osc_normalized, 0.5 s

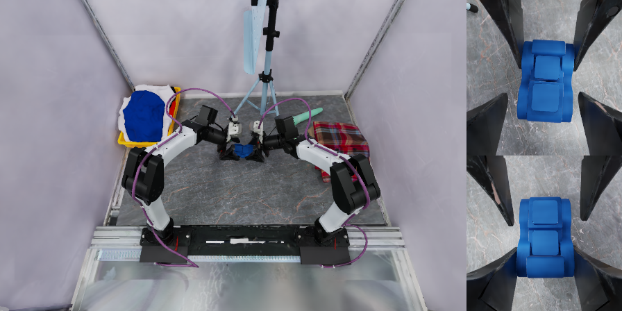R 315 -25 144, 9 92 -39, 99 -10 -1, 58. L 323 18 149, -4 -86 -51, -100 4 1, 81. Camera -168 1 957, 49 4 -87, 1 -100 -4

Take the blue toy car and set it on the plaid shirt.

[-0.007, -0.020, -0.001, 0.014, 0.000, 0.000, 0.58, 0.005, 0.019, 0.002, 0.000, 0.000, 0.000, -1.00]
